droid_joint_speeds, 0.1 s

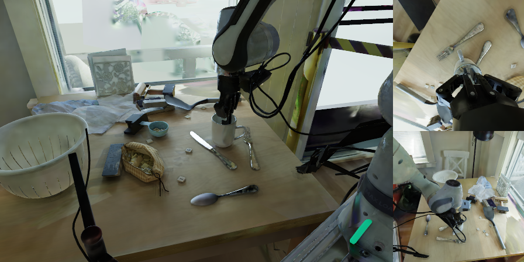R joints -8 13 5 -140 -5 153 -15, 483 -26 95, -1 0 -100, -29 96 0, 17. Camera -61 539 558, 65 -53 -54, -63 -78 0

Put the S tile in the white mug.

[0.01, 0.07, -0.01, 0.00, -0.02, 0.07, 0.02, 1.00]
